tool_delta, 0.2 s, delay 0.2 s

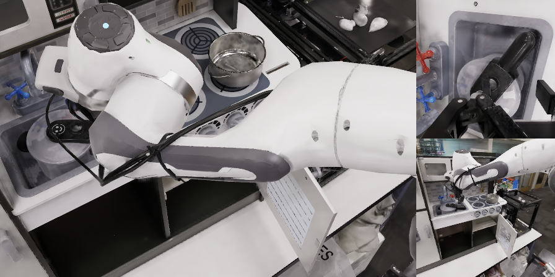R -201 732 570, -23 92 31, 56 38 -73, 57. Camera 1344, 0 81 59, 100 0 0

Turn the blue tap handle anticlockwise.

R476487479525535441514
